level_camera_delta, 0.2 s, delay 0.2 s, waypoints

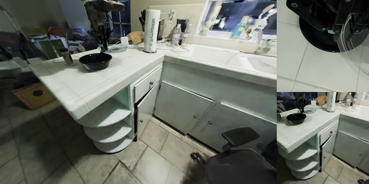R -176 127 501, 2 100 0, 38 -1 92, 15. Camera 236, 1 64 77, 100 -2 0

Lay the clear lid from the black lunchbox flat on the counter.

R549506548501494502485
